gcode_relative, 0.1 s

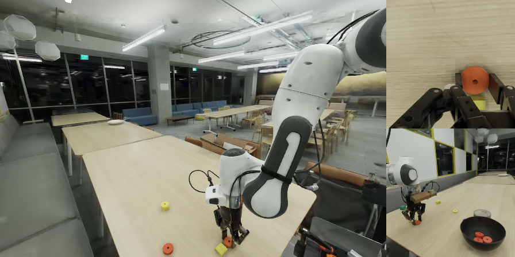R 402 156 14, 0 -1 -100, -99 11 0, 36. Camera 168 558 547, 70 -68 -24, -70 -72 -1

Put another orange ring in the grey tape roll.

G91 G1 X1.2 Y-2.2 Z9.7 A0.0 B0.0 C-0.5 S0.4
